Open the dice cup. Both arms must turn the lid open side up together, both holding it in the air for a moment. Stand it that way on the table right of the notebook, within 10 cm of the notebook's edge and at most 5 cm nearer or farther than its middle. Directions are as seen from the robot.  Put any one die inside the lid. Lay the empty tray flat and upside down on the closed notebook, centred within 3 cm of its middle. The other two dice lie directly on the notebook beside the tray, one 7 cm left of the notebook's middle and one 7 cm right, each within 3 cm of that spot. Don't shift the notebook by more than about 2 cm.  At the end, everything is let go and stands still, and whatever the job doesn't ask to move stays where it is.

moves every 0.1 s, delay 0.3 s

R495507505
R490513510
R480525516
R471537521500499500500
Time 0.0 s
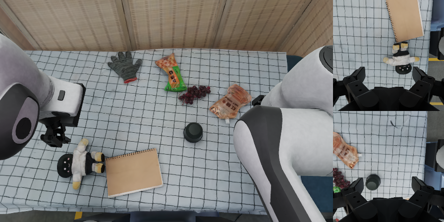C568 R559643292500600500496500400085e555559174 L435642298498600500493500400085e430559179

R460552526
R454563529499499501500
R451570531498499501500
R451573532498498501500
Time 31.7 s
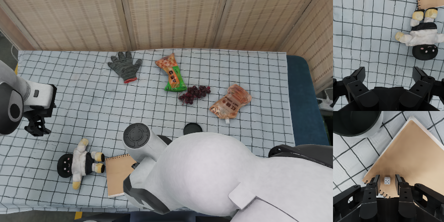C568 R482713288500600500438500422028e532561241 L402674313500600499502499400085e424551214

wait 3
R499500499500500500481
R499500499500500500481
R499499499500500500484
R499499499500500500493
hold
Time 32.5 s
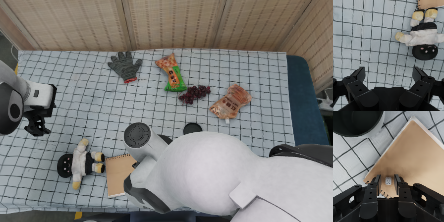C568 R482713288500600500438500422025e532561242 L402674313500600499502499400085e424551214

hold
R501493498
R503487496
R506483486500498500500
R510481476500495500500
R513486469499494500500
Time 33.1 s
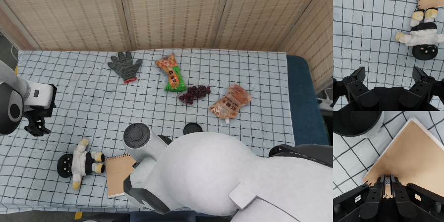C568 R482713288500600500438500421009e532561242 L402674313500600499502499400085e424551214

R514491466499494500500
R511498475499495500500
R508503484500497500500
R504505493
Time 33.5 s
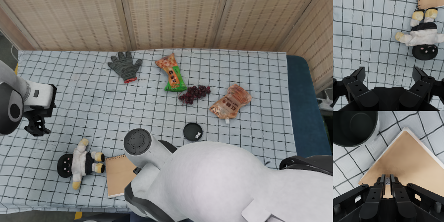C568 R482711283500600500442500419009e534558238 L402674313500600499502499400085e424551214

R502506498
R501505499
R501504499
R501504500
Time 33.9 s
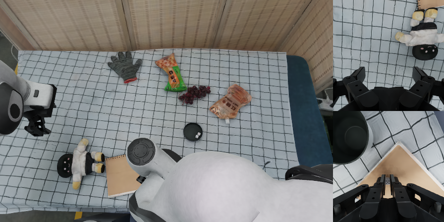C568 R485712277500600500445500416009e535557235 L402674313500600499502499400085e424551214

R501503500
R501503501
R500503501
R500503501
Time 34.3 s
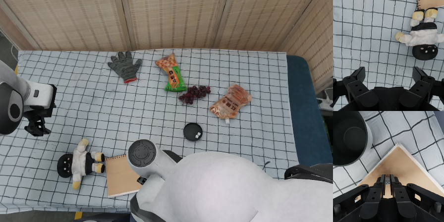C568 R486712276500600500446500416009e535557235 L402674313500600499502499400085e424551214

R500502501
hold
hold
R498500500
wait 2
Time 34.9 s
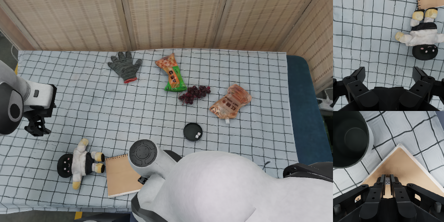C568 R486713277500600500446500416009e535557236 L402674313500600499502499400085e424551214

hold
hold
R499500501500500500522
R499500501500500500522
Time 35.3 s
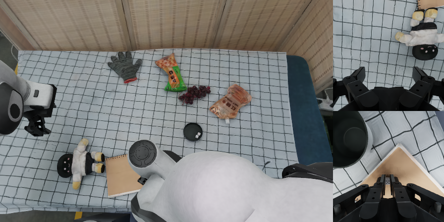C568 R486713276500600500446500416009e535557236 L402674313500600499502499400085e424551214

R499500500500500500519
R500500500500500500510
R501490499
R502481498
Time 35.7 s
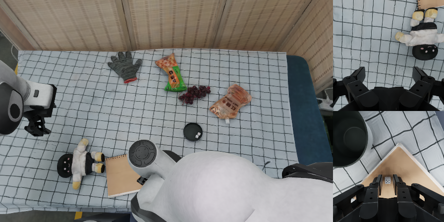C568 R486713276500600500445500416025e535557236 L402674313500600499502499400085e424551214

R507464502500499500488
R513448506499499500489
R531440521499497499492
R547437534500495499500
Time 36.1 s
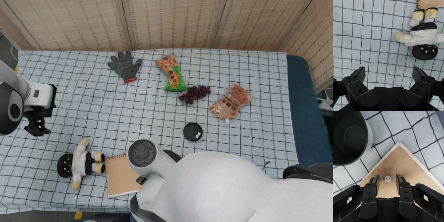C568 R485712277500600500445500417029e536557234 L402674313500600499502499400085e424551214

R562450545500494499500
R571463549499493500500
R574483549498493500500
R573497549497493500500
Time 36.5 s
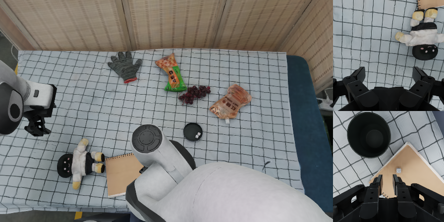C568 R491698285500600501446501416020e544553225 L402674313500600499502499400085e424551214

R565515545497493499500
R558528542497493499500
R541539534497493499500
R527545527498494499500
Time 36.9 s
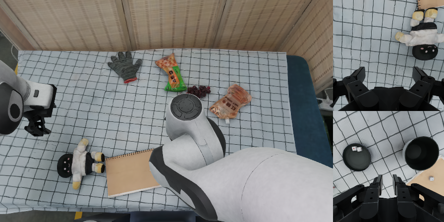C568 R513692302499600503450502414020e550552224 L402674313500600499502499400085e424551214

R513542517498495500500
R505537510499496500500
R501527506499496501500
R500520504499497501500
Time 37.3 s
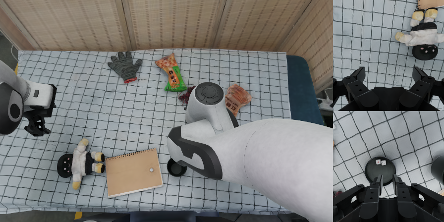C568 R526701311500600501453501412020e549555235 L402674313500600499502499400085e424551214

R501511502
R501505500
hold
hold
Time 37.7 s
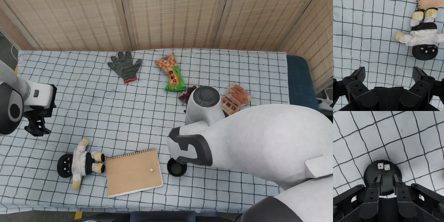C568 R527710313501600500454501411020e546558244 L402674313500600499502499400085e424551214

hold
hold
hold
hold
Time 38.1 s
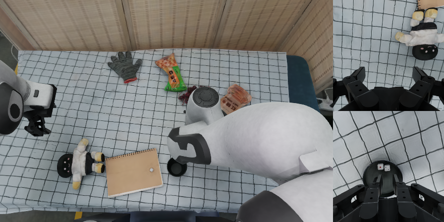C568 R527711313502600500455500411020e545559245 L402674313500600499502499400085e424551214

hold
R499499499
R499499499
hold
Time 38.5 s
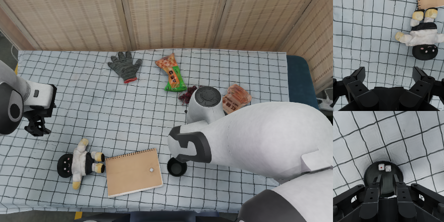C568 R527711313500600499456500410020e546559246 L402674313500600499502499400085e424551214

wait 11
R500503500
R500507501
R500510501
R500514501
R500514500
R501513499
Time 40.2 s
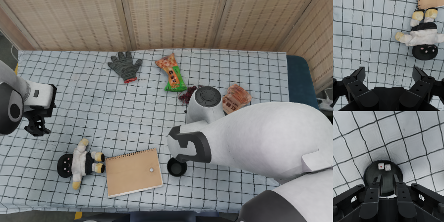C568 R527711313500600500456500410020e546559246 L402674313500600499502499400085e424551214

R501511499
R501508499
R503507499
R504507498
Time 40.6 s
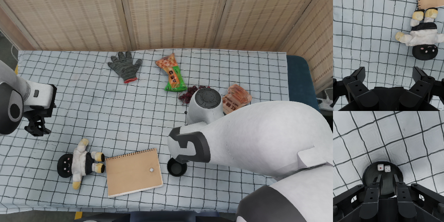C568 R527712313500600500456500410020e545560247 L402674313500600499502499400085e424551214

R505507498
R506506498
R504505498
R503505499
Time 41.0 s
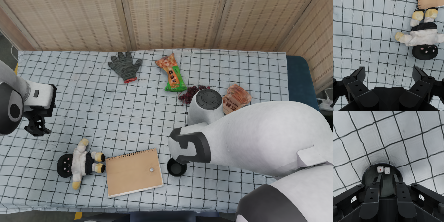C568 R528713312500600500455500411020e545560247 L402674313500600499502499400085e424551214

R501505499
R501505499
R501504499
R501504499
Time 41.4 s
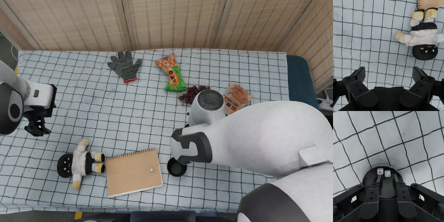C568 R529713312500600500455500411020e546560247 L402674313500600499502499400085e424551214

R501504499
R501504499
R501504499
R500504500
R500504500
R501500498
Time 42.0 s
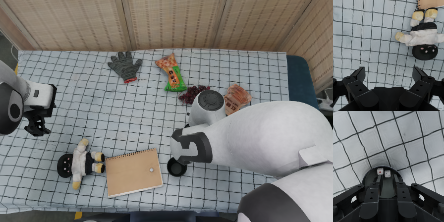C568 R529713312500600500456500410020e546560247 L402674313500600499502499400085e424551214

R501496497
R501492497
R501489497
R501489498
R500489500
R500489499
R500490499
R500490499
R500490499
R500490499
R500490499
R500491499
R500493500
R500496500
hold
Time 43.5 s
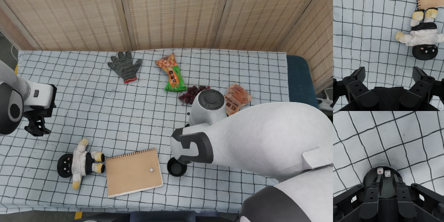C568 R529712312500600500456500410020e546559246 L402674313500600499502499400085e424551214

R501502499
R501502499
R500502500
hold
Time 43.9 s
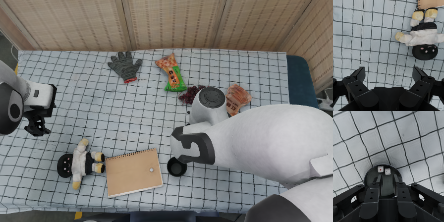C568 R529710312500600500456499410020e547558244 L402674313500600499502499400085e424551214

hold
hold
hold
hold
hold
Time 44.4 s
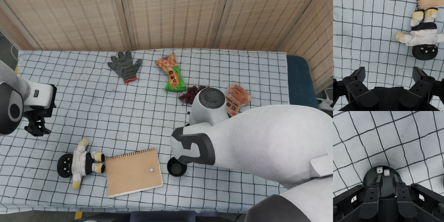C568 R529710311500600499456499410020e547558244 L402674313500600499502499400085e424551214

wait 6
R498498501501498500500
R496495500501495500500
R494496502501494500500
R491497504501493500500
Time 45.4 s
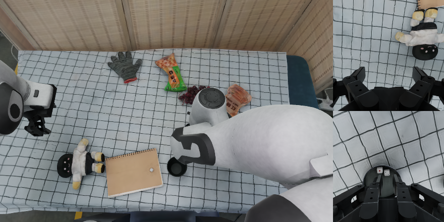C568 R529710311500600499456499410020e547558244 L402674314500600499502499400085e424551214

R491499505500494501500
R492502505500495501500
R495503502500496501500
R496504499499497501500
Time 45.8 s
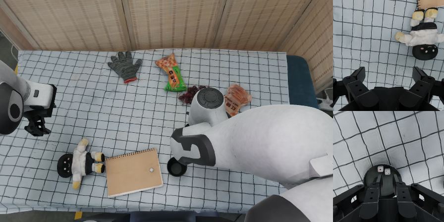C568 R529710312501600500458500409020e547558244 L402674314500600499502499400085e424551214

R496503499
R496502500
R496501500
R496501501
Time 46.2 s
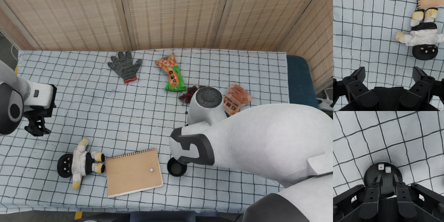C568 R528710312501600500460500408020e546558245 L402674314500600499502499400085e424551214

R496501501
R496501501
R497501500
R499500500
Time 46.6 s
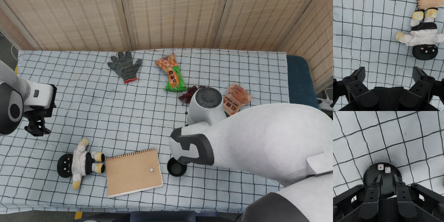C568 R528711312501600500461500408020e546558245 L402674314500600499502499400085e424551214

hold
hold
hold
R501503501
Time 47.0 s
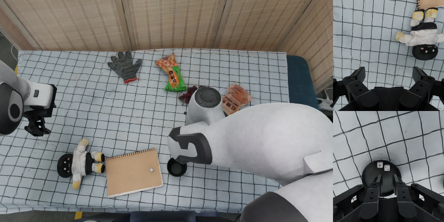C568 R527711312500600499463500407020e546559245 L402674314500600499502499400085e424551214

R500507502
R500511502
R499513503
R500511501
R501507500
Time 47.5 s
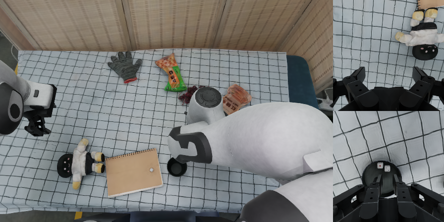C568 R527711312500600499462499407020e546559246 L402674314500600499502499400085e424551214

R502503499
R503501499
R504500499
R505500498
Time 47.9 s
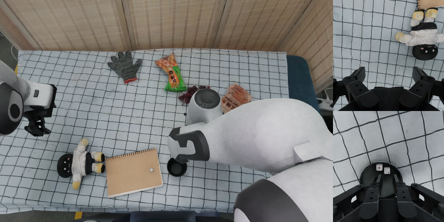C568 R527714312500600498462499407020e545560248 L402674314500600499502499400085e424551214

R504500498
R503500498
R502500497
R501500497
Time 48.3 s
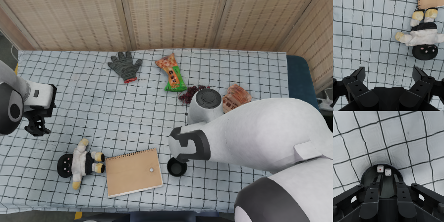C568 R528714312500600498462499407020e546561249 L402674314500600499502499400085e424551214

R501500497
R500499497
R500499498
hold
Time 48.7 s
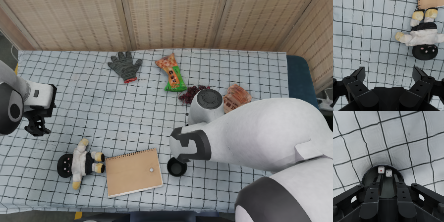C568 R529715312500600499462499407020e546561249 L402674314500600499502499400085e424551214

R500498500
R500498500
R500498500
R500498500
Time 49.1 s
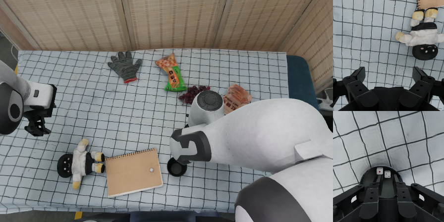C568 R529715312500600499462499407020e546560249 L402674314500600499502499400085e424551214

R500498500
R500498500
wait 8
R500500500500500500490
R500499500500500500490
R500499500500500500492
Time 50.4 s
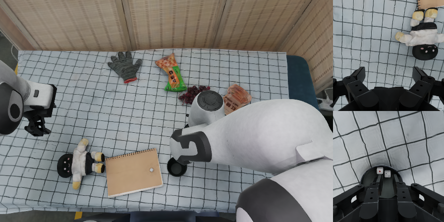C568 R529714312500600500462500407020e546560248 L402674314500600499502499400085e424551214

hold
R501490498
R501481497
R485475491
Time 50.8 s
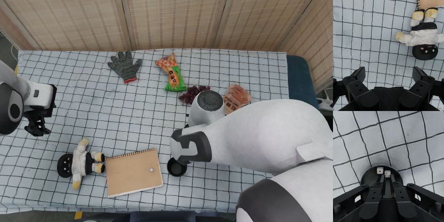C568 R529714312500600500462500407009e546560248 L402674314500600499502499400085e424551214

R469472485
R471479485
R479487487
R491494491
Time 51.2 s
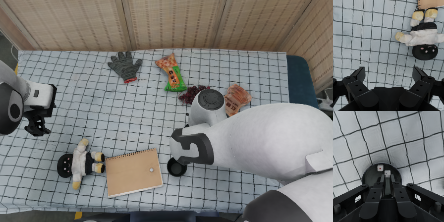C568 R528711312499600500463500407009e547559245 L402674314500600499502499400085e424551214

R499499495
R501501497
R500501498
hold
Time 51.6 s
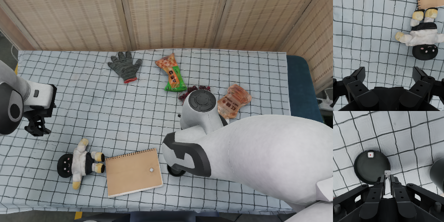C568 R521706309498600501464500407009e546556239 L402674314500600499502499400085e424551214

hold
hold
R500499502
R500499502
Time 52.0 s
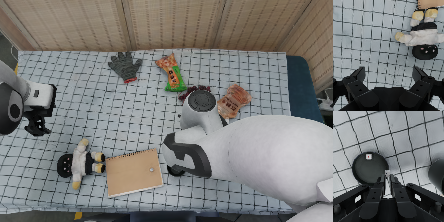C568 R521706308499600500462499407009e546556239 L402674314500600499502499400085e424551214

R500499502
R499499502
hold
hold
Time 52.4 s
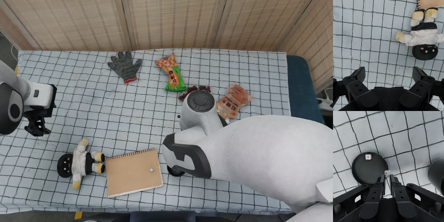C568 R521706308500600500462500407009e546556239 L402674314500600499502499400085e424551214

hold
hold
hold
R492500496
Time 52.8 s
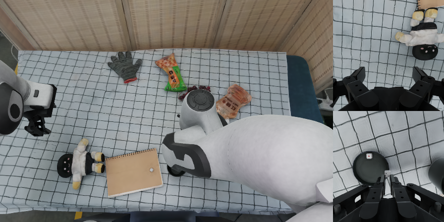C568 R521706308500600500462500407009e546556239 L402674314500600499502499400085e424551214

R483499492
R468497485
R456495479
R440494472
R429494466500499500500
R422495463
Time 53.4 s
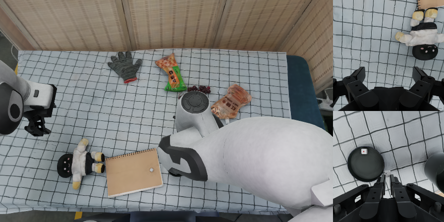C568 R516706306500600500462500407009e545556238 L402674314500600499502499400085e424551214

R420497463
R420500464500499500500
R420503465
R420508466
